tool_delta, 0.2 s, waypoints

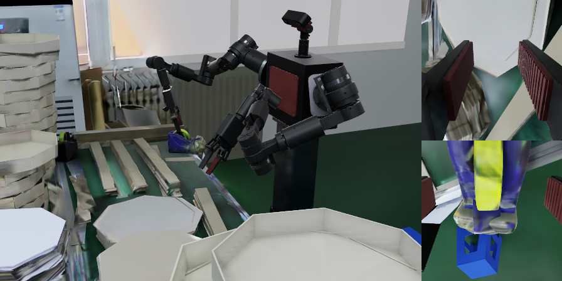R -161 794 2362, 28 96 -2, 6 0 100, 84. L -17 706 1634, -55 72 -43, 56 70 45, 38. Camera 920, 0 34 94, 100 0 0

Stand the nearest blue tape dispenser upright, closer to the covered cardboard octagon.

R501500512501501502501 L500500500500500500502
